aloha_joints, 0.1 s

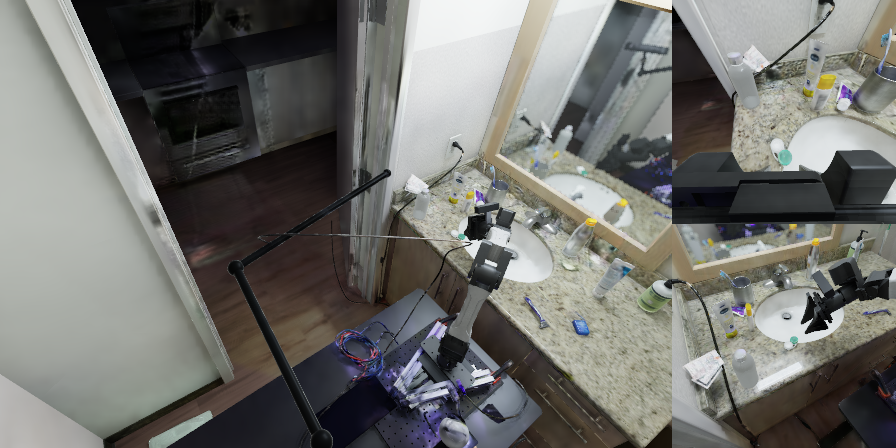R joints 26 115 88 -15 -40 -28, 421 311 77, 24 83 -51, 96 -29 -2, 43. Camera -613 -234 1185, 39 58 -72, 83 -56 0
[0.457, 2.000, 1.539, -0.254, -0.696, -0.486, 0.57]

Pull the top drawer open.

[0.454, 1.980, 1.531, -0.257, -0.696, -0.487, 0.58]
